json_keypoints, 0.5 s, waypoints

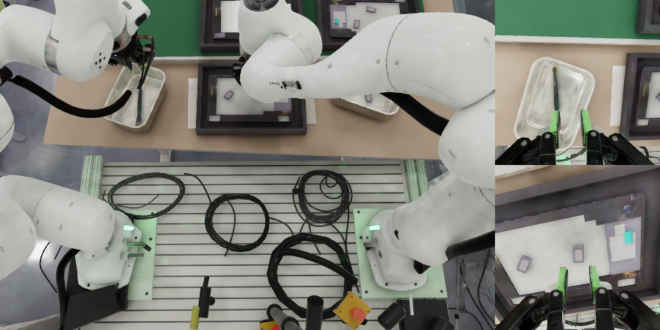R 363 -20 71, 0 -1 -100, -17 -99 1, 24. L 379 287 160, 18 0 -98, 2 -100 0, 24. Camera -144 10 973, 31 0 -95, 0 -100 0
{"right": {"points": [363.0, -18.8, 191.2, 366.8, 2.3, 71.1, 359.4, -41.4, 71.3]}, "left": {"points": [357.9, 286.6, 278.6, 379.5, 264.7, 160.6, 378.7, 308.6, 160.4]}}

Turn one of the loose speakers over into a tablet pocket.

{"right": {"points": [371.4, -22.0, 156.0, 375.3, -1.0, 36.0, 367.6, -44.0, 36.1]}, "left": {"points": [356.1, 286.5, 276.6, 376.8, 264.6, 158.4, 376.3, 308.4, 158.3]}}
